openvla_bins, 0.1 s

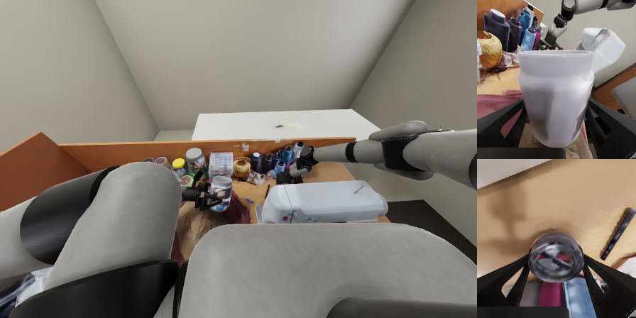R 260 156 723, 1 71 70, -98 -13 15, 82. L -83 155 566, 97 11 21, 19 22 -96, 86. Base. Camera 653, 0 -70 -72

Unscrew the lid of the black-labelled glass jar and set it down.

128 129 129 128 128 128 119 128 129 127 121 133 132 129 128 128 128
